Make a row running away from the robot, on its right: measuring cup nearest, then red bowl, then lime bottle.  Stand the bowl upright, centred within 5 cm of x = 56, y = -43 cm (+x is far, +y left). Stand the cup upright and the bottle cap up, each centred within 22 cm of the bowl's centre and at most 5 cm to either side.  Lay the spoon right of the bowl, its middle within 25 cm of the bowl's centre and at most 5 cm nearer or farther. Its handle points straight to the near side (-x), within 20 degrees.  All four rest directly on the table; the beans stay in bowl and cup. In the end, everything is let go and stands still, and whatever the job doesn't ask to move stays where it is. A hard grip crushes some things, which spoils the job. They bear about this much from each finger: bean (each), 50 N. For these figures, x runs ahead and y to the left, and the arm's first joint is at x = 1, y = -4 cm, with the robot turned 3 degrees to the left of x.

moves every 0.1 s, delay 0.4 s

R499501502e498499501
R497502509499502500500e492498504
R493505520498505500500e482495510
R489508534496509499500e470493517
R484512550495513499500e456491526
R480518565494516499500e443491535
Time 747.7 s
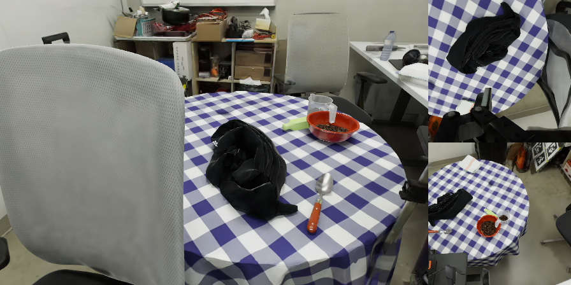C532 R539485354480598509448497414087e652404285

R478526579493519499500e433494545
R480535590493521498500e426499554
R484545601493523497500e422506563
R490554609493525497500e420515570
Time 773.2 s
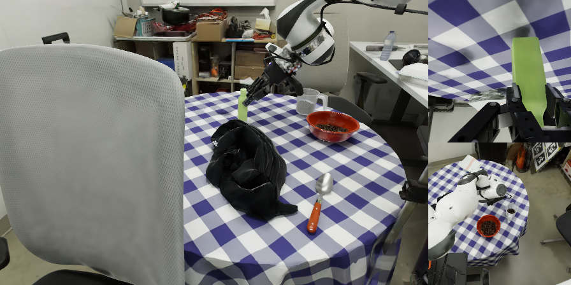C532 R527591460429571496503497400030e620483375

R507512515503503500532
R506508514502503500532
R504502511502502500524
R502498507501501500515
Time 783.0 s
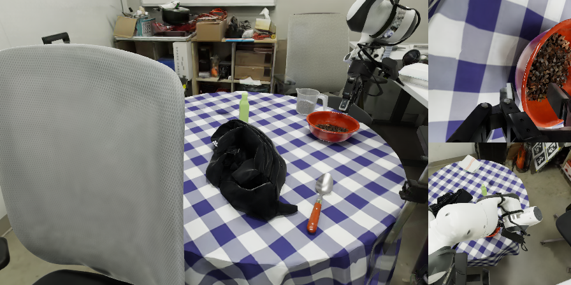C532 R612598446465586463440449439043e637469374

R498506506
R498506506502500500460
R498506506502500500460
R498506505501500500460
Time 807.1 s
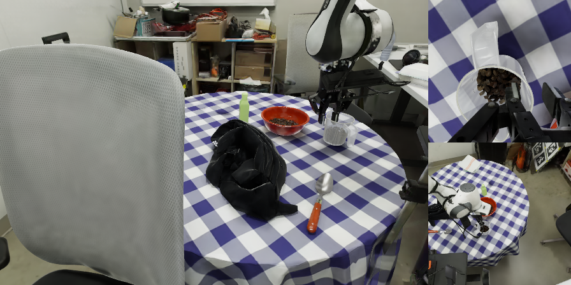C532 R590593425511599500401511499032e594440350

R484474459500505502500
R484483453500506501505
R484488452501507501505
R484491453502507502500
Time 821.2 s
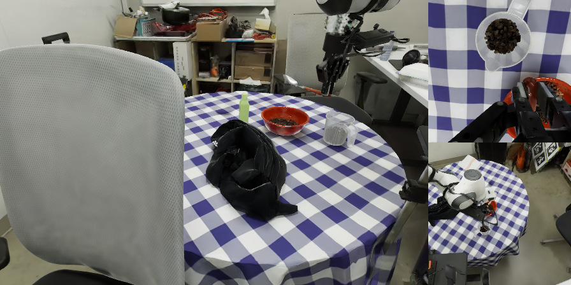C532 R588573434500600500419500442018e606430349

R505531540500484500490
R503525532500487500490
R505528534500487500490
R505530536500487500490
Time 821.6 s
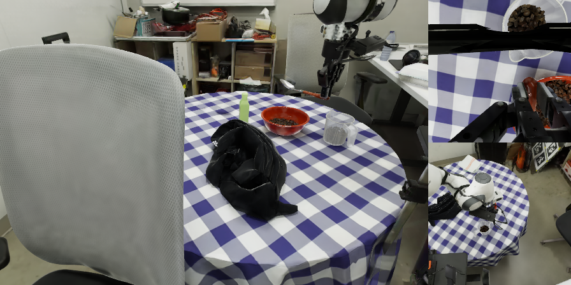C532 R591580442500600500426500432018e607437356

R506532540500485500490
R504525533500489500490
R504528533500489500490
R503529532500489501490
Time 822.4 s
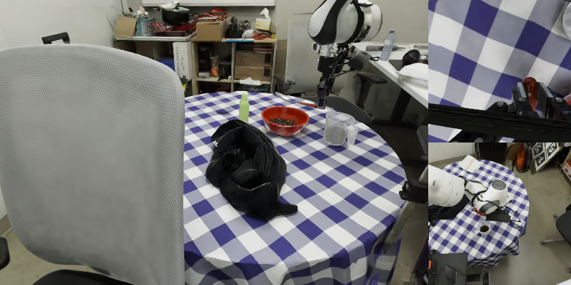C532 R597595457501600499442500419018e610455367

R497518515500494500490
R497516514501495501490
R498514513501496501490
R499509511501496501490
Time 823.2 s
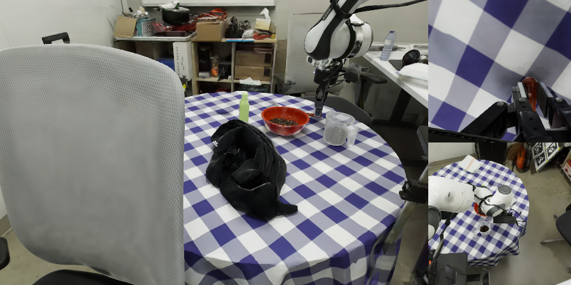C532 R599606463501600499448500414018e612468371

R498508508
R498505508
R498502508
R498501508
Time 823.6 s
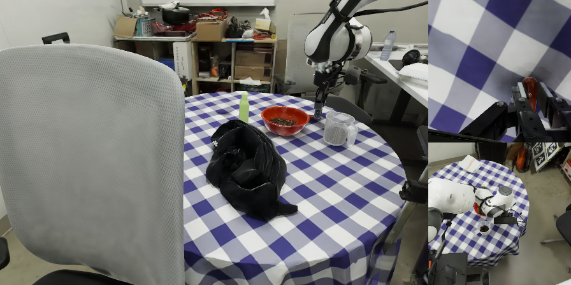C532 R599608463501600499449499414018e612470372

R498501508501497501524
R498501507501497501524
R499501506501498500524
R499502504500499500516
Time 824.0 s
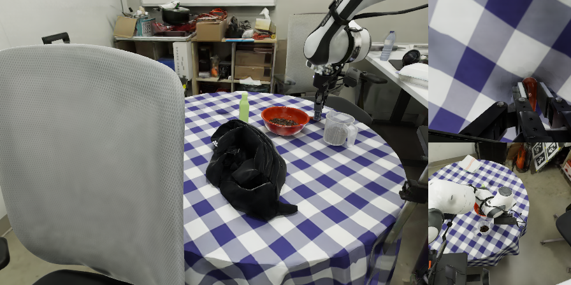C532 R599609463501600499449500414018e612471372

R499502502500500500507
hold
hold
hold
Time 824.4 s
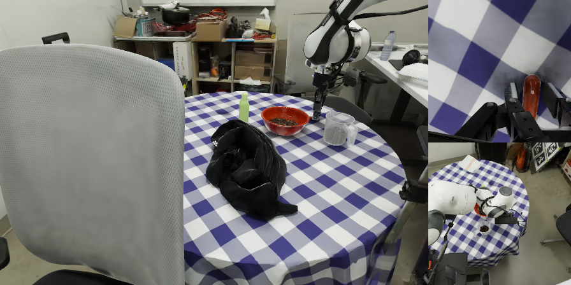C532 R598609465500600500450500413042e613472372

hold
hold
hold
hold
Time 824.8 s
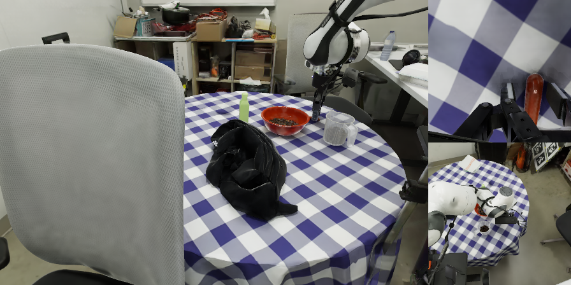C532 R598610465500600500451500413041e613473372

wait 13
R501486499
R501473499
R501453496
R503438491
R505433484
R506433477
R507444474
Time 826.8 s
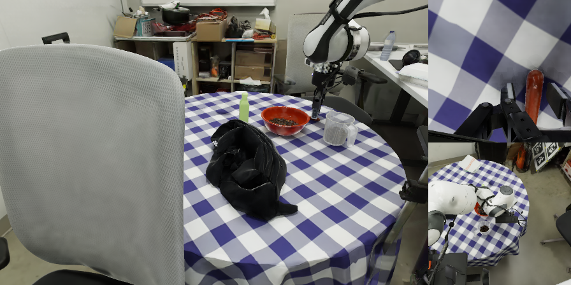C532 R598605467499600501450500413041e613469372

R507454474
R506472478
R505486482
R505495487
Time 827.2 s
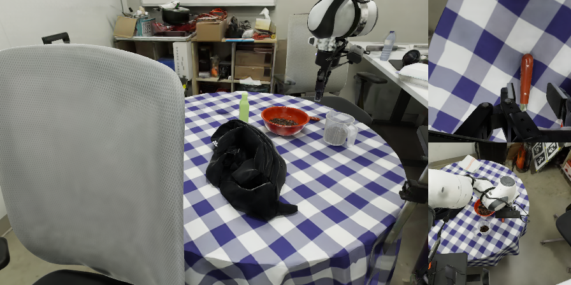C532 R598586466499600501450500414041e614456369

R504499491
R504500494
R503499496
R502498497
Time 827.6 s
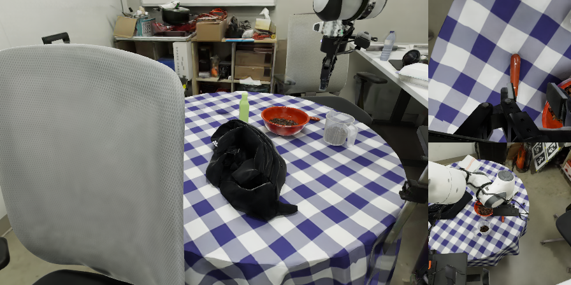C532 R598579462499600500450499414041e615448365

R500497499
R500498500
hold
hold
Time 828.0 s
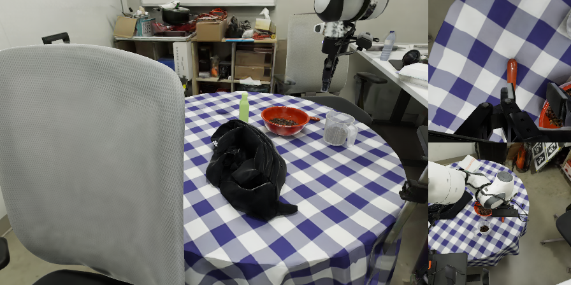C532 R599580460500600499450499413041e614447365

R500501502
R500501502
hold
hold
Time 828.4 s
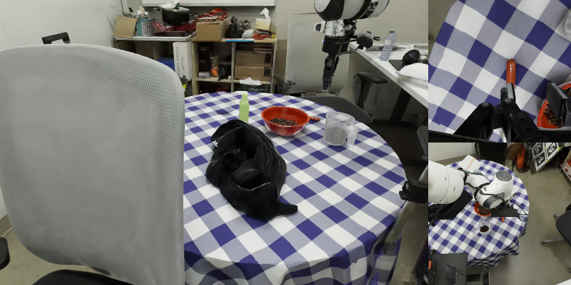C532 R599579460500600500450500413041e614446364

hold
hold
hold
hold
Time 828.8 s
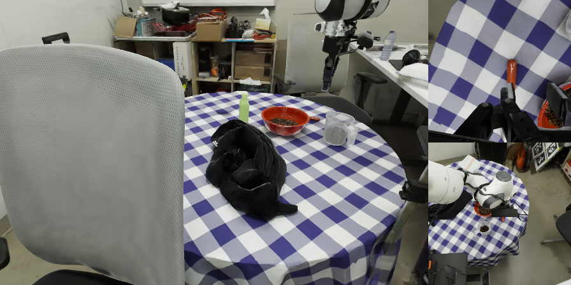C532 R599579460500600500450500413041e614446364

hold
hold
hold
hold
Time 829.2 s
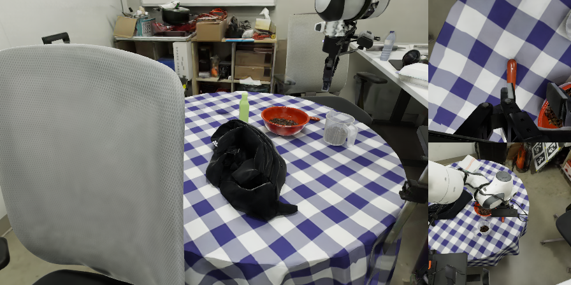C532 R599579460500600500450500413041e614446364

hold
hold
hold
hold
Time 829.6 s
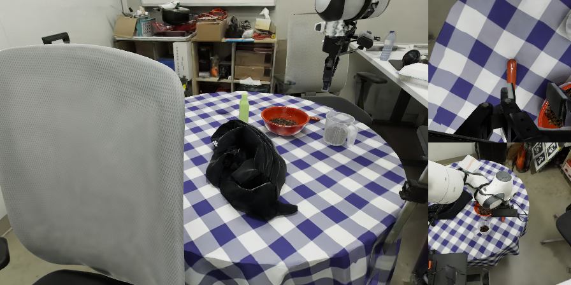C532 R599579460500600500450500413041e614446364

hold
hold
hold
hold
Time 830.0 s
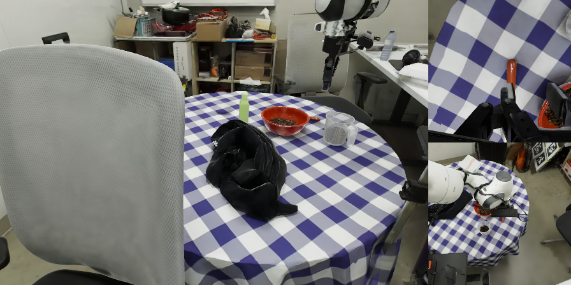C532 R599579460500600500450500413041e614446364

done
